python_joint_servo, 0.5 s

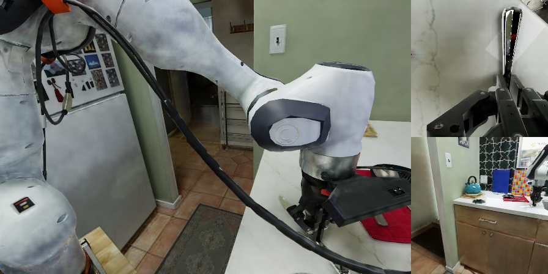R joints 9 11 -53 -126 14 132 -109, 398 -378 19, 1 -1 -100, -82 57 -1, 12. Camera 39 -438 410, 64 64 -42, 67 -74 -10
arm.servo_j([0.155, 0.188, -0.930, -2.193, 0.238, 2.312, -1.900])
arm.gripper.move(0.012)

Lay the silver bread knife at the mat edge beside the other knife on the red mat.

arm.servo_j([0.120, 0.334, -0.898, -1.944, 0.347, 2.147, -1.737])
arm.gripper.move(0.000)
